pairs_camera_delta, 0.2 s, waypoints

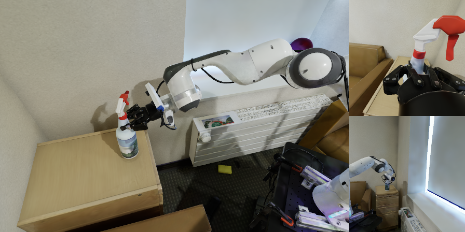R -213 34 798, -91 39 -14, -38 -66 65, 40. Camera 822, 1 -70 -71

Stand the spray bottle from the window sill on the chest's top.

position x=-6 y=+11 z=+13 rotation rx=+0.6 ry=+0.8 rz=-1.3 grip=-39
